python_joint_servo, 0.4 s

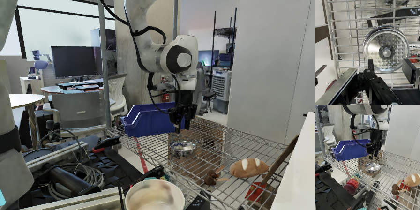R joints -11 29 12 -122 -10 150 95, 572 15 71, 0 2 -100, 100 5 0, 49. Camera 73 -496 352, 57 78 -25, 80 -59 0
arm.servo_j([-0.196, 0.511, 0.207, -2.129, -0.177, 2.623, 1.659])
arm.gripper.move(0.049)

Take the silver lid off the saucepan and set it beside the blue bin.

arm.servo_j([-0.161, 0.576, 0.174, -2.078, -0.195, 2.642, 1.703])
arm.gripper.move(0.050)
